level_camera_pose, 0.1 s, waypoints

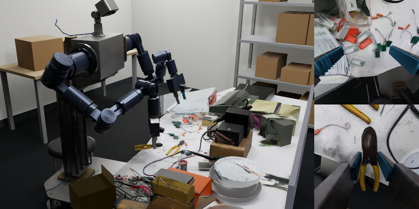R -15 817 1622, 1 100 1, 11 1 -99, 30. L 156 732 2096, 29 95 -14, -47 2 -88, 88. Camera 884, 0 34 94, 100 0 0
R496704655501600501511501401030 L539683774529595486453502412088

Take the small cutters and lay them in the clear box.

R501702660504600503478504402000 L532686752532593480439503421081
